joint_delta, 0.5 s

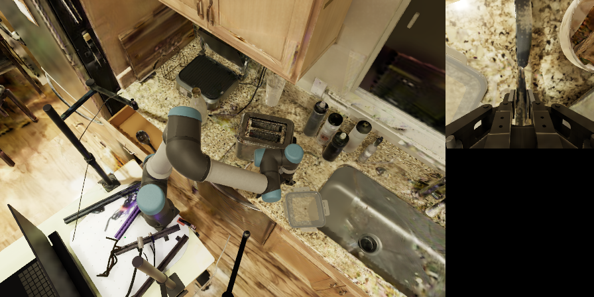R joints -229 -66 102 -126 -90 -213, 490 -356 61, 0 0 -100, 27 96 0, 15. Camera -110 -497 1435, 35 30 -89, 65 -76 0

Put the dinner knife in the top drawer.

R497494500503500500485
